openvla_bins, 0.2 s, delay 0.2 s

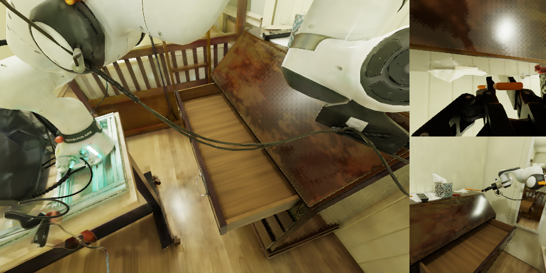R 415 -118 399, 66 -16 73, -70 -48 53, 21. Camera 667, -8 -69 -72

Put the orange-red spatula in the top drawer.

128 128 128 128 128 128 1
